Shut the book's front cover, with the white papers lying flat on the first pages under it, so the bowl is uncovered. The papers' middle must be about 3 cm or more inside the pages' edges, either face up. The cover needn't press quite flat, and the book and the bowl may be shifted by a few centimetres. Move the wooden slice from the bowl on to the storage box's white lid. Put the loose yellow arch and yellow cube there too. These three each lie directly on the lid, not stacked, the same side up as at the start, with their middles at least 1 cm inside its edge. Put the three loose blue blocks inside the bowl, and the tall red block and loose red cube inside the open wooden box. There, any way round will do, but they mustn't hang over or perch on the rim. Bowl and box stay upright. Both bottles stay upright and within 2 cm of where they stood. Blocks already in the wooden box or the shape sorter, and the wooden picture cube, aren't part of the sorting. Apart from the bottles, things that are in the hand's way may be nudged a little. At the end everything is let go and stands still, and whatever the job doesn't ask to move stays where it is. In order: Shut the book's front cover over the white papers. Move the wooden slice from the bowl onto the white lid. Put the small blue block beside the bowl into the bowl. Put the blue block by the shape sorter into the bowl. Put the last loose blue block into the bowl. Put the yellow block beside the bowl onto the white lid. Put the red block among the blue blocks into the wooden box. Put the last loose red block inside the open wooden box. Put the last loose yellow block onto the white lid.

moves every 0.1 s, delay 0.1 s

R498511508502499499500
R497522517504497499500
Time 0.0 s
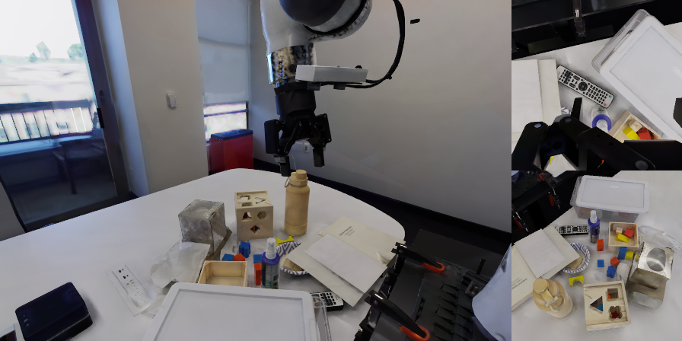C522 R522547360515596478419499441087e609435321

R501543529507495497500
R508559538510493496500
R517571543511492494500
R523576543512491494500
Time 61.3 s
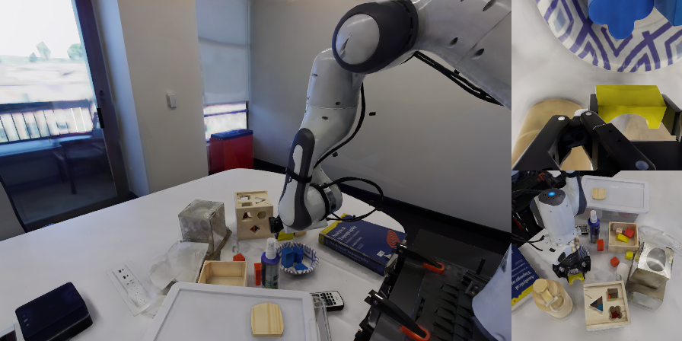C522 R522631439490594532404498473061e556480369

R507397474497498497490
R504400463496498497490
R495414444496496497490
R487428430496496498490
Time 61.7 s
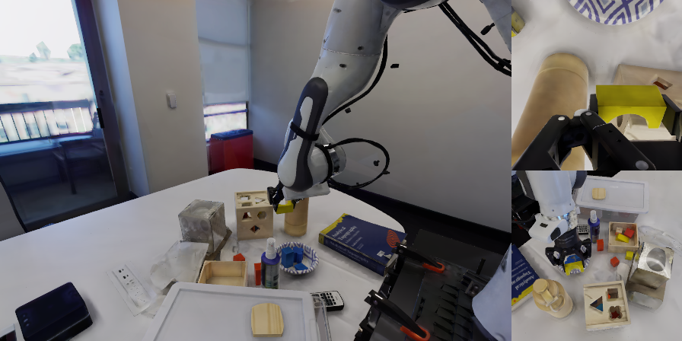C522 R520603436490594532404500471060e562461353

R477451417496495499490
R472469413496495499490
R470485413496494498490
R470493416497494498490
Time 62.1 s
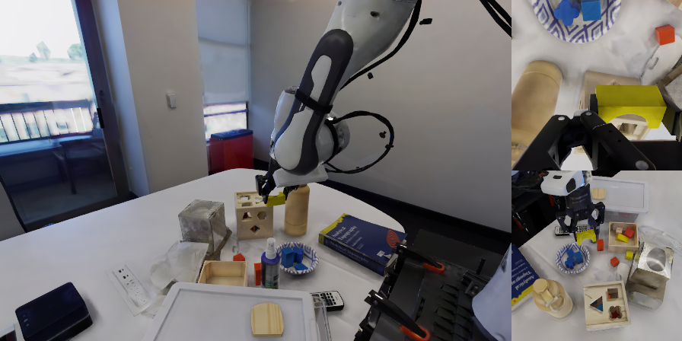C522 R507591409488595530406499465060e566450332

R471496419498494498490
R472496420499494498490
R472495420499494498490
R471495421499494498490
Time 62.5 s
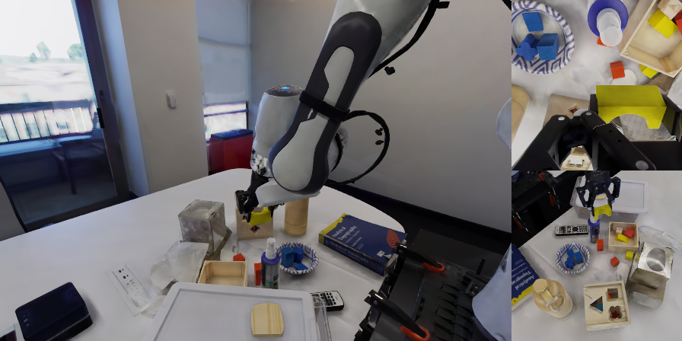C522 R495590383486595528409499458060e567449319

R470496422499494498490
R469497424500494498490
R464504428501494498490
R458510431502495498490
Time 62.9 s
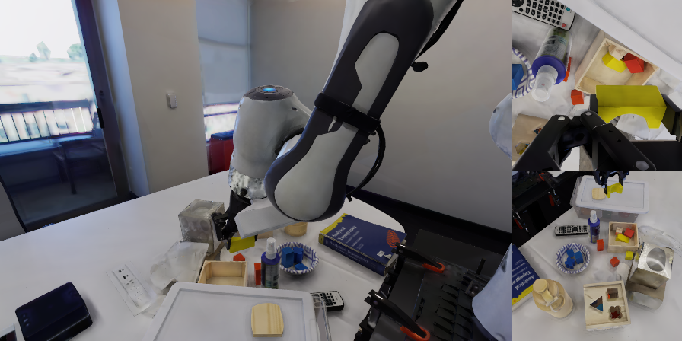C522 R487590359484595525412497453060e568450309

R461530449502496497490
R465548465502497497490
R479558487502499497490
R488560502503501498490
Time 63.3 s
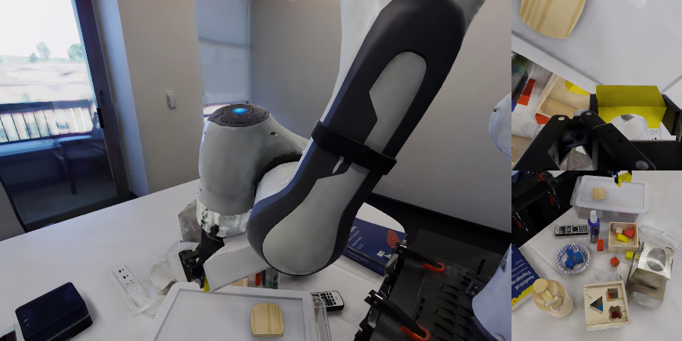C522 R478600342484596524414499448060e562456302

R494549508
R497538507
R497526503
R496518501
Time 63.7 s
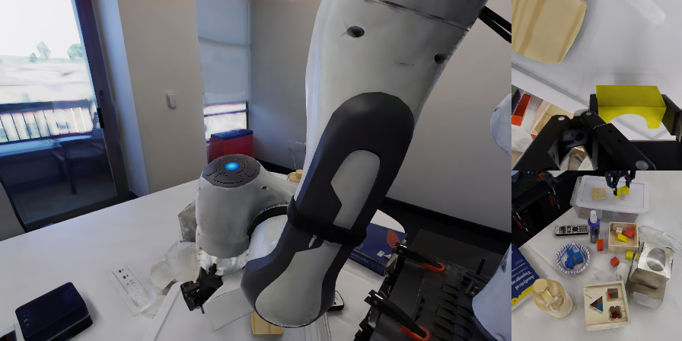C522 R479614344485595527414501449060e553465299

R498510500
R500505500
hold
hold
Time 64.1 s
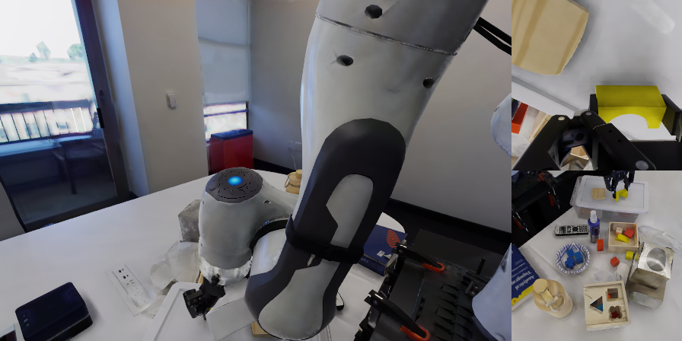C522 R479616344485595527414501449060e551467299

hold
hold
R500500500499500500514
R500500500499500500510
R500499500499499500510
